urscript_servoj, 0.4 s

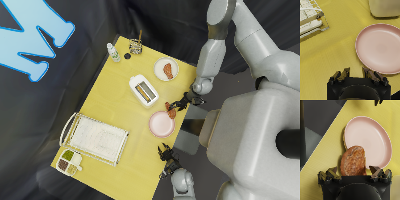R joints 25 47 -125 128 22 -23 18, 221 -34 49, 19 54 -82, 82 37 43, 89. L joints 86 -1 10 -136 -64 13 -34, 217 233 81, 46 -22 -86, -46 -89 -1, 35. Camera 364 87 953, 6 -14 -99, -91 -41 0
servoj([0.4385, 0.8171, -2.1772, 2.2371, 0.3798, -0.3988, 0.3144]) # right
rq_move(2) # right
servoj([1.5084, -0.0163, 0.1799, -2.3711, -1.1254, 0.2299, -0.5867]) # left
rq_move(155) # left

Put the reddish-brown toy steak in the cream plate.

servoj([0.4121, 0.8498, -2.1607, 2.2118, 0.4006, -0.4024, 0.3330]) # right
rq_move(0) # right
rq_move(152) # left
